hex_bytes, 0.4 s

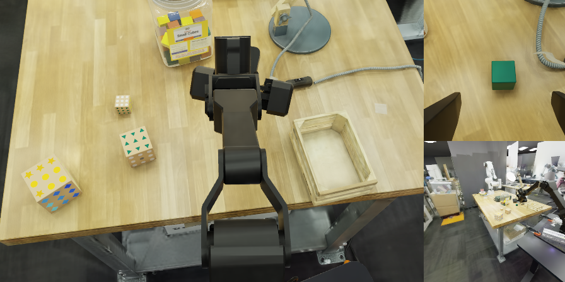R 50 673 478, 17 71 68, 97 0 -25, 66. Camera 743, -2 89 46, 100 3 0

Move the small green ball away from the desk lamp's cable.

814802ADF8008008003B7
